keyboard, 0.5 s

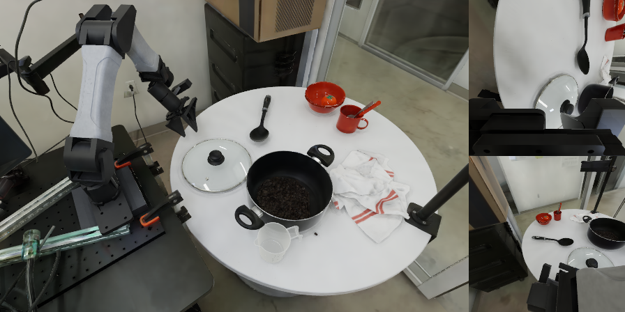R -184 619 682, 58 81 -10, 77 -59 -26, 66. Camera 697, -2 74 67, 100 3 0

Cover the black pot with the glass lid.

> d43 r29 s28 i3 e1 j17 z8
